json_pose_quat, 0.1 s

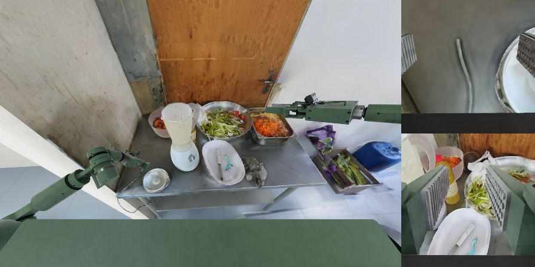R 542 -280 480, 66 60 -45, 61 -78 -14, 33. L 532 338 114, 46 -3 -89, -47 -86 -21, 85. Base. Head 0 48. Camera 113 -1 804, 68 0 -74, 0 -100 0
{"right": {"position": [0.542, -0.280, 0.480], "rotation": [0.226, -0.815, -0.242, -0.475], "gripper": 0.033}, "left": {"position": [0.532, 0.338, 0.114], "rotation": [0.048, -0.936, 0.262, -0.232], "gripper": 0.085}, "base": [0.000, 0.000, 0.000], "head": [0.000, 0.837]}

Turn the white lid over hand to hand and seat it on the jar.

{"right": {"rotation": [0.227, -0.815, -0.242, -0.475], "gripper": 0.036}, "left": {"position": [0.529, 0.356, 0.089], "rotation": [0.057, -0.966, 0.199, -0.155]}, "head": [0.000, 0.835]}
